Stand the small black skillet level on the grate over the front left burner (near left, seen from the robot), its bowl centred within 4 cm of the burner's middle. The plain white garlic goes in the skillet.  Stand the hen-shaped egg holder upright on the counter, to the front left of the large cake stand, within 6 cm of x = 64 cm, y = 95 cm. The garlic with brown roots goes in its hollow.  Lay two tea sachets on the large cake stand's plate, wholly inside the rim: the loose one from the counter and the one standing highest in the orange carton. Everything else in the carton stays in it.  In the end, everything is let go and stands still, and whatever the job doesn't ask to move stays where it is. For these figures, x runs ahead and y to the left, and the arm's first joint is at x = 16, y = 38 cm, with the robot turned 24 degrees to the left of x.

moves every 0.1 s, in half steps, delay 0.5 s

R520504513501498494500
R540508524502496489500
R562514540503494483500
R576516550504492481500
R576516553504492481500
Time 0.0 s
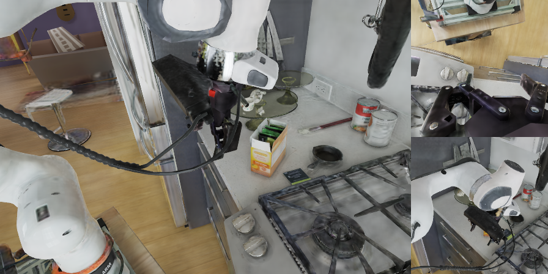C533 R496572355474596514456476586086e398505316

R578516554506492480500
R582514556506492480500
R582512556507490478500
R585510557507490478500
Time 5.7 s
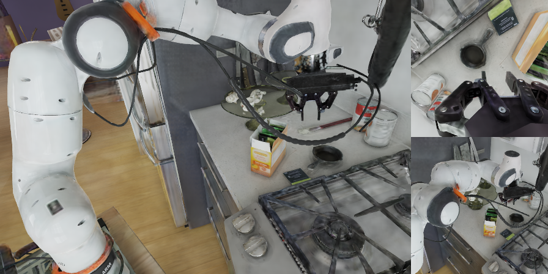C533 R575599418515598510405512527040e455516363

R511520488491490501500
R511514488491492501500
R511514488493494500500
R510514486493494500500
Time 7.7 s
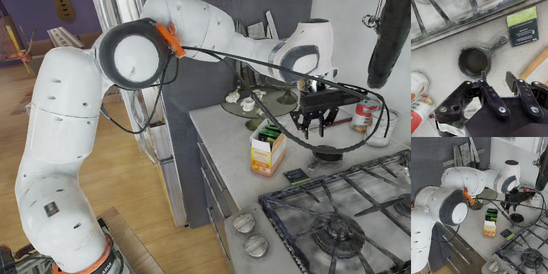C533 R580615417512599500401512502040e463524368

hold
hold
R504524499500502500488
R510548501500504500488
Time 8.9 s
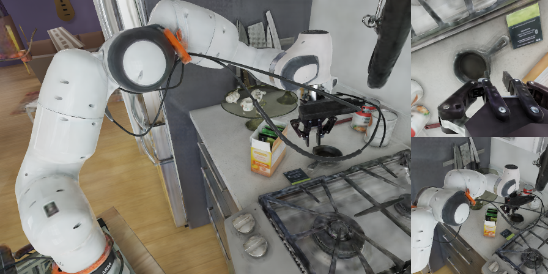C533 R580623416511599498401511506028e466527370

R510516508506500498500
R511510510506500498500
R511506510508500497500
R511504510508500497500
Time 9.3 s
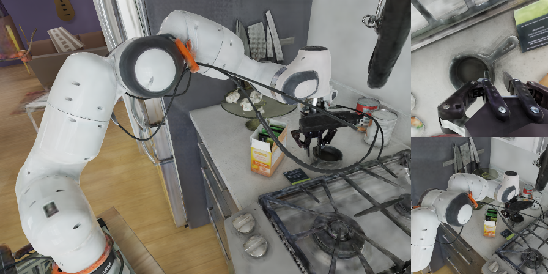C533 R581633416511599496401511506028e469531372

R508504509508500497500
R508504509506500498500
R506504506505500497472
R505502504503498498472
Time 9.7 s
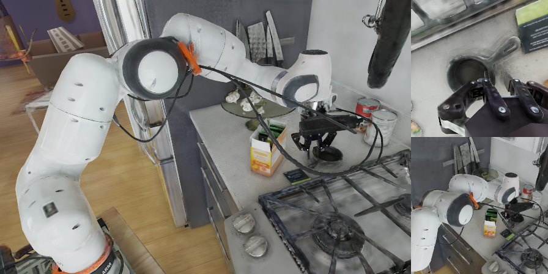C533 R581635416511599496401511506028e469532372

R501502502502498499474
R497502499500498500483
R496502498498498501488
R495502496499498503489
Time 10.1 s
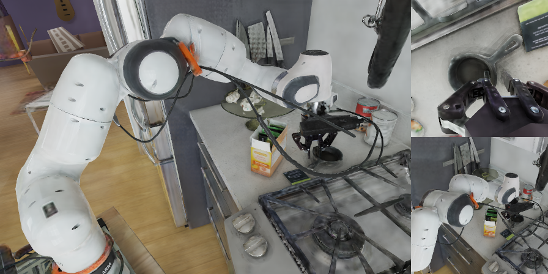C533 R582635417511599498401511507027e470532372

R493502497499498503489
R493502497
R493504497
R493504497
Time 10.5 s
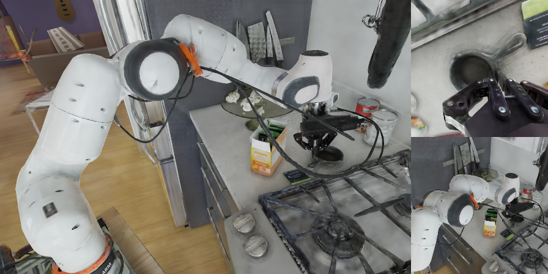C533 R583635417513599499401513508012e470532372

R493504497
R495486496499500496490
R495470496498500489490
R498444487498500479490
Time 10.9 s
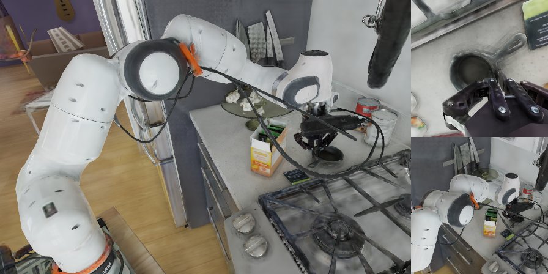C533 R583635417513599499401513507011e470532372

R497420478496500472490
R495404467495502467491
R493390464496504464492
R490400471496506469492
R486414475498506475492
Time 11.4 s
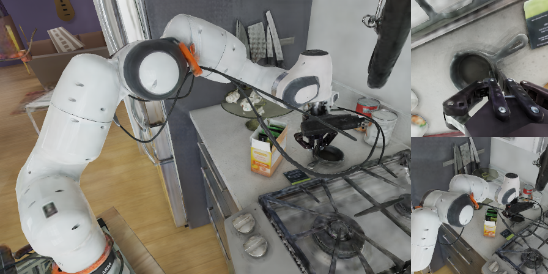C533 R585633418516599500401516506009e468531372

R485440484501504483492
R488460489500504488492
R492472491499504491492
R494476494499506491492
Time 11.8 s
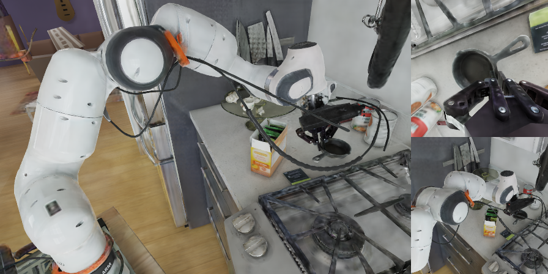C533 R587623414530595498405530504009e463525370

R498474497499506491492
R498472497499504491492
R496474498500504493492
R496480498
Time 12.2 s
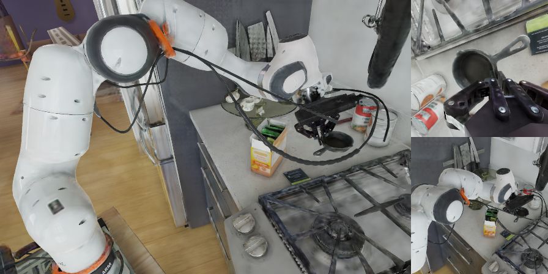C533 R585618413534594498406534504009e459521368

R496490498
hold
hold
R503504501
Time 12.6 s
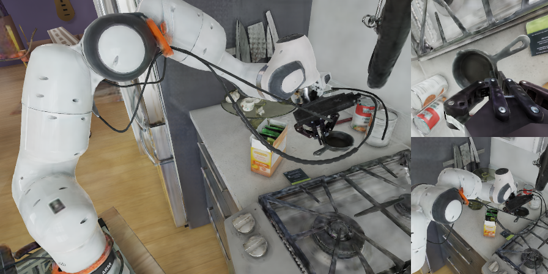C533 R585616413536593497407537505009e458520368

R504504502
R504502502
R504502502
R504502502
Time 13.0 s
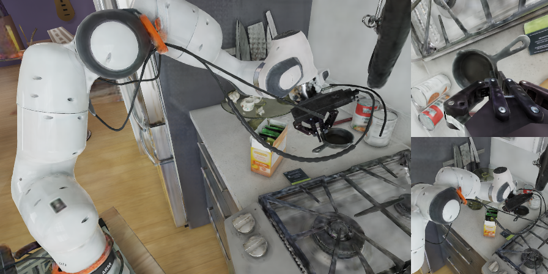C533 R584615412537593497408537507008e457519367

R504502502
R504502502
R504502502
R504502502
R504502502
R504502502
R504500502
R504500502
R504498502
R504498502
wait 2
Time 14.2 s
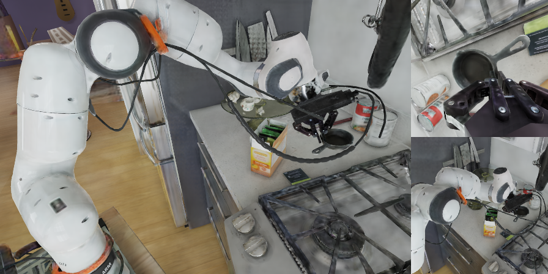C533 R584615412537593497407537506008e457519367

hold
hold
hold
hold
R491490475
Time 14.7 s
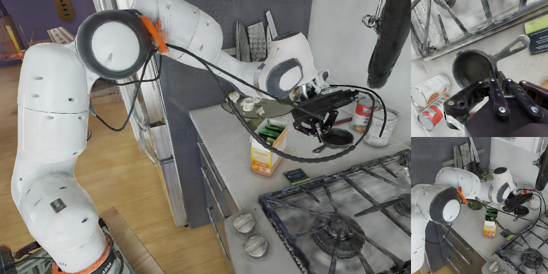C533 R585615412538593497408538506008e457519367

R481482453501504502492
R471478426501506502492
R455478405501506502492
R442480397502508503492
R445486424504504502492
R442490426506504501492
R441492424504504499492
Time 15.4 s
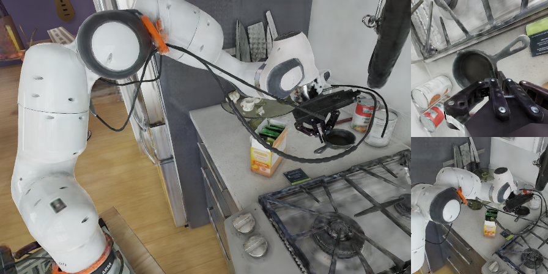C533 R586614409538592496408538507008e456518366

R438496414504506499492
R444496429504504499492
R442496426506504501492
R441496424506504501492
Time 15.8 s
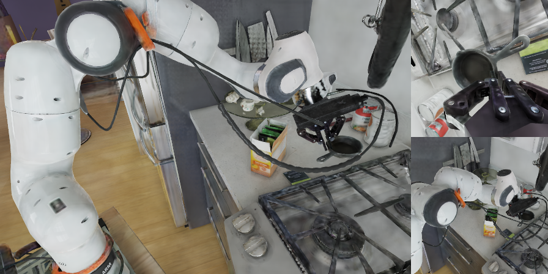C533 R583612397537593494408538510008e453514361

R438496414506506501492
R445496431504504499492
R444498429506504498492
R443500427506504498492
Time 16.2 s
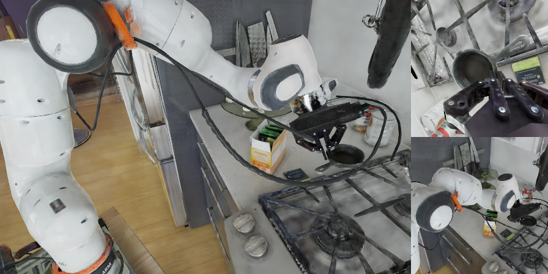C533 R578612385537593492408538513008e448510355

R439502418507504500492
R444502434506504501492
R444502434507504500492
R444504434506502498492
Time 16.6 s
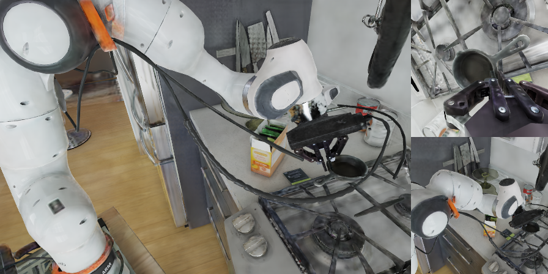C533 R574612375536593490409538516008e445507350

R443508432506502498492
R452506448
R456518466506502498492
R464528481
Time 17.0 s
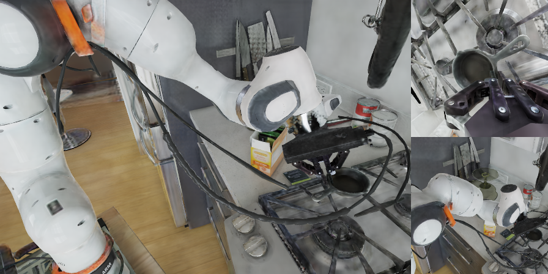C533 R569612363536593489409537519008e441505344

R468534488
R473528491
R480526494
R486526497
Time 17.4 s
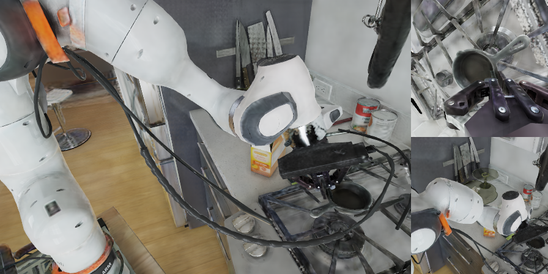C533 R565614353536593489410537522008e438504340

R487526499
R489524498
R489524498
R489524498
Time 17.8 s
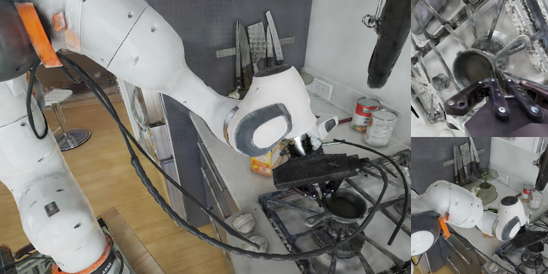C533 R563617351536593490410537522008e438503339

R489524498
R487520499
R488514500
R488510500
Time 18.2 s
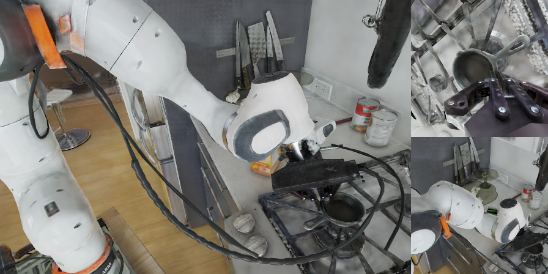C533 R562620351536593490410537522008e439504340

R488506500
R488506500
R488506500504502499522
R488504500504502499522
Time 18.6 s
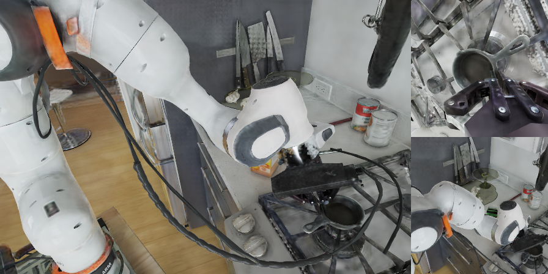C533 R562623351536593489410537521008e440504341

R491502501503500501521
R488502500503500501513
R488502500
R491502501
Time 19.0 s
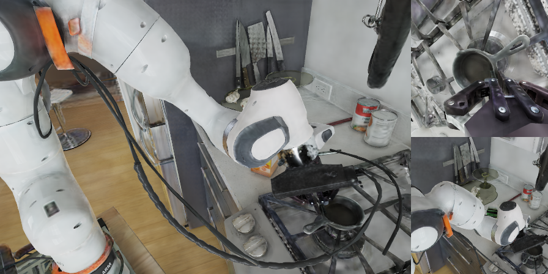C533 R562623350536593490410538522009e440504341

R494500502
hold
hold
hold
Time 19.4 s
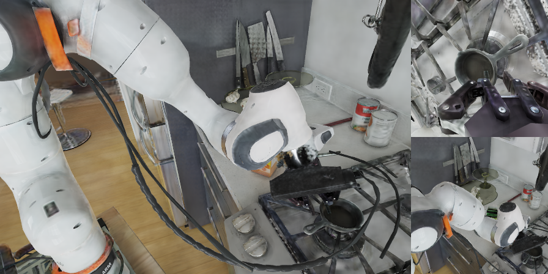C533 R562624350537592490410538523030e440504341

hold
hold
hold
hold
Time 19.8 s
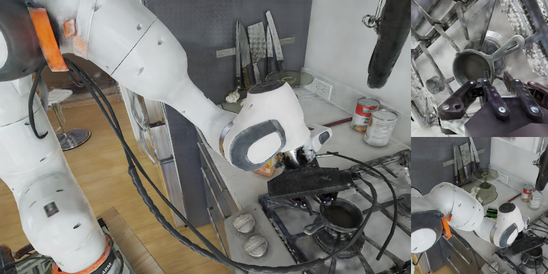C533 R561624350537593491410538523030e439504340

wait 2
R497476499
R491452501
R484424513499500503540
R477404523501502504540
R474408544503502505540
R471420562506504506540
R472440574506506506536
R472456585507508507527
R476464590508510509519
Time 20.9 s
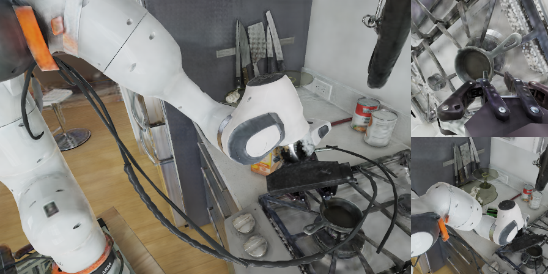C533 R560619352536593492410537523037e436503338

R477468592508510509510
R479468592507510510500
R479468592507510510500
R479470592507510510500
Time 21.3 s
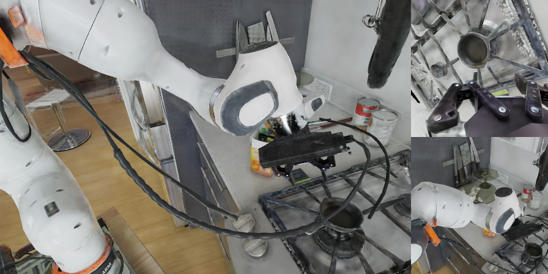C533 R555607361534594496409535523071e428501333

R479470592508512509500
R480472594508512509500
R480474594507512510500
R483476595505510508500
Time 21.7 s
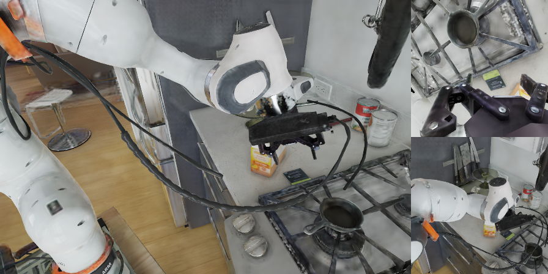C533 R551602374531595500408530525085e427501333

R484480596505510508500
R487482597505512508500
R487484597505512511500
R488486599505512511500
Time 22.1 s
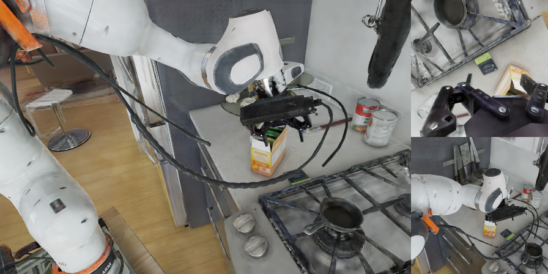C533 R547598388527596504407525528085e426501334

R491486599504512509500
R492486601504510509500
R490488602504510509500
R490488602504510509500
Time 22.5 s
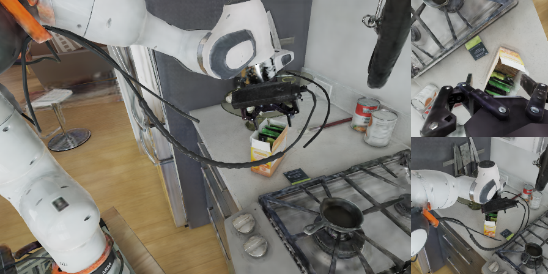C533 R543594402524597509407521530085e427501337

R496494574503510508500
R496494574503510508500
R494494578503512508500
R490492590504512509500
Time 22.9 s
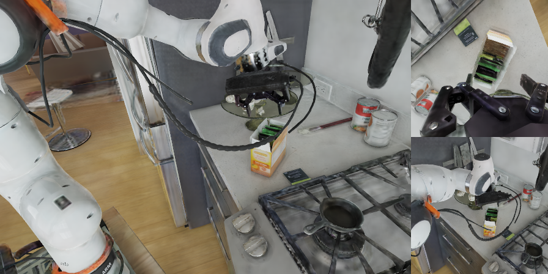C533 R539591416521597513407516532085e429502341

R486492603504512509500
R486492607504510509500
R489494603502510511500
R496498577500510507500
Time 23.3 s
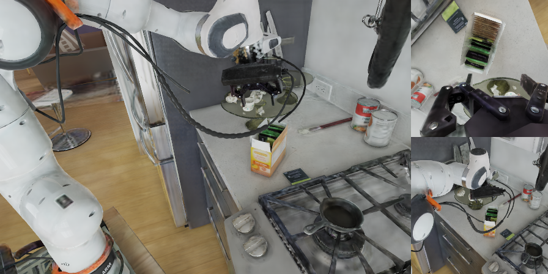C533 R537588428518597517407512534085e431502345

R500502569500510507500
R502504561500510507500
R500504558500510507500
R499504553499508506500
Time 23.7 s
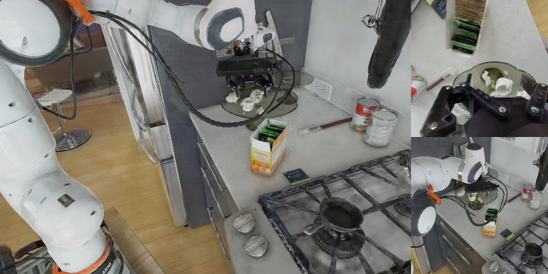C533 R533586441515597521407507536085e433504350

R497504547499508506500
R499506539498508504500
R500508533498508504500
R501510531498508504500
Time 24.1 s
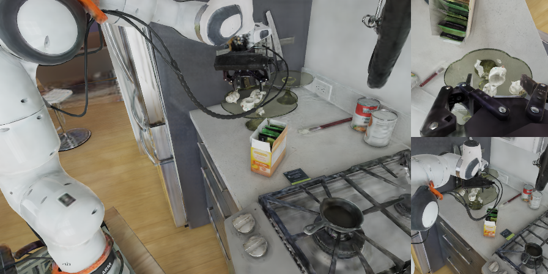C533 R531585451513596523407503537085e435505355

R501510531498508504500
R502512532498508504500
R501512531498508504500
R503510527496508505500
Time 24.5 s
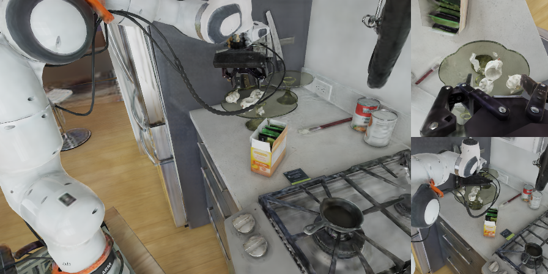C533 R530585455512596525407502537085e436506357

R504510521496508505500
R504508517495508503500
R503508515497508502500
R503508512497508502500
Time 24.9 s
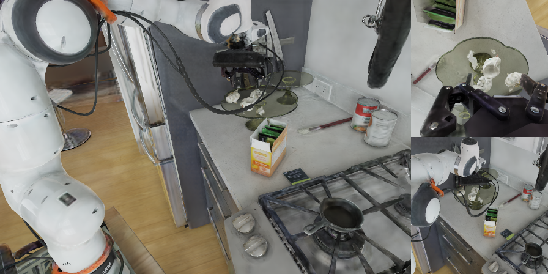C533 R530585458511596525407501538085e437507358

R503508512497508502500
R502506511497506502500
R504506507
R506502501
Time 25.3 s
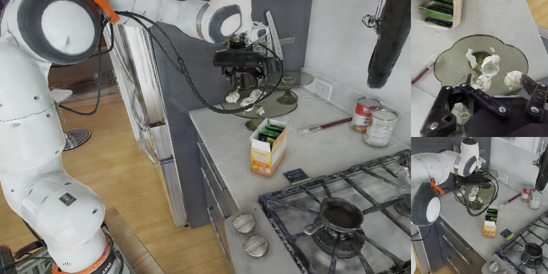C533 R530585459511596525407500538085e437507359

R505500497
R504498495
R501498494
R499498496
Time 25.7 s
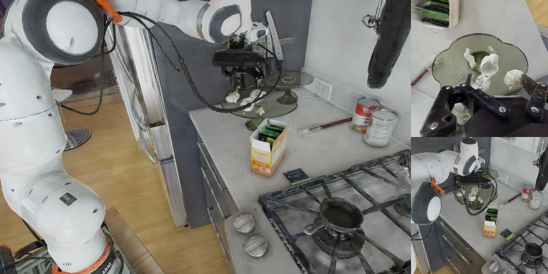C533 R530586461510596525409499540085e438508361

R498500497
R498500497
R498500497
R498500497
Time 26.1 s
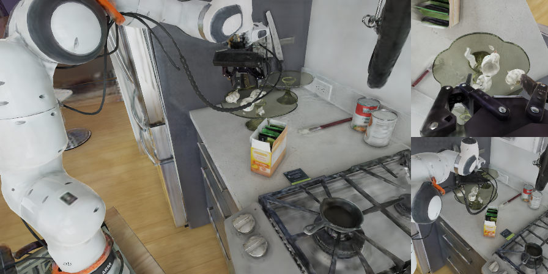C533 R531586461510597524409499541085e438508362

R498500497
R496500498
R496500498
R496500498
R496500498
R496500498
R496500498
hold
R498508501500508500489
R500518507500518500489
R504532514500530500491
R507542522502538499500
R516560528501530497500
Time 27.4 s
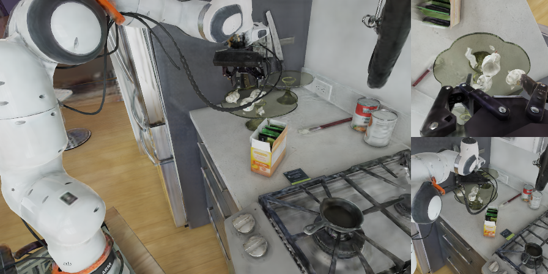C533 R531586461511597524409500541085e438508362

R523576531502520496500
R527580530502510496500
R529576526502506496500
R525562524
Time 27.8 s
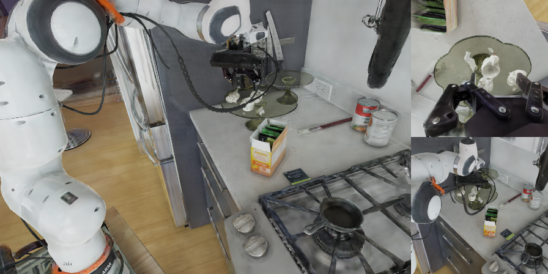C533 R529589461512597521414499552074e438509363

R521550522
R519538521
R516532521
R514522517
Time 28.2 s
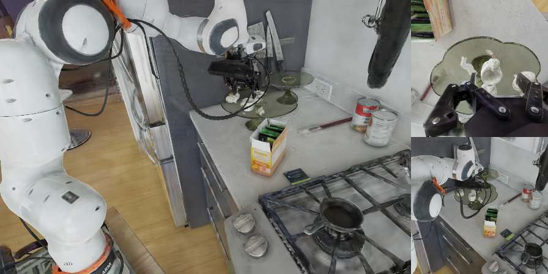C533 R530598464514597520418500557074e439510366

R511516517
R510512515
R510508515
R510508515
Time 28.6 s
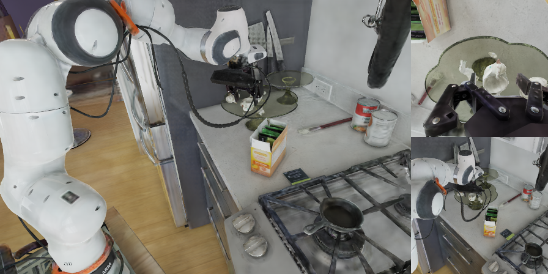C533 R532605465515597519418501558074e441512369

R509508513
R507508510503502501460
R504504507501502502460
R505500504501500502460
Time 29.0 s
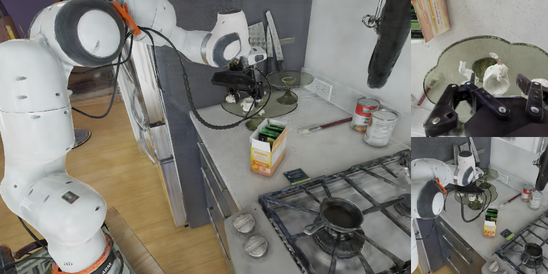C533 R532606465515597519418502558074e442513370

R505496504500500500460
R504494502500500500460
R504496499500500500460
R502498499500500500460
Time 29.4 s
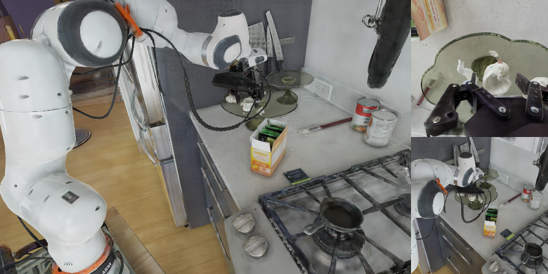C533 R533607466515597521419501559067e442513370

R502498499498500501460
hold
hold
hold
